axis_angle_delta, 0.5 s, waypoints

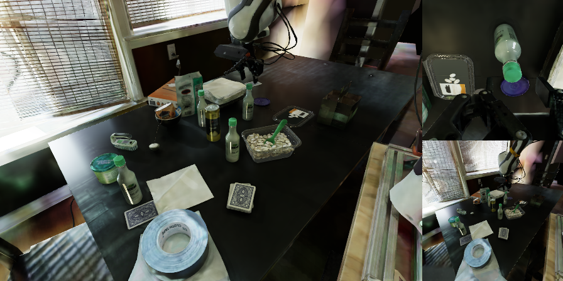R 594 -278 188, -4 -28 -96, 99 -14 0, 60. Camera 186 503 520, 51 -63 -59, -80 -60 -5

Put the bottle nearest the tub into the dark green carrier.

position: 0.0 0.0 -3.3; rotation: 0.28 -0.71 -0.64 0.1; gripper: 6.0
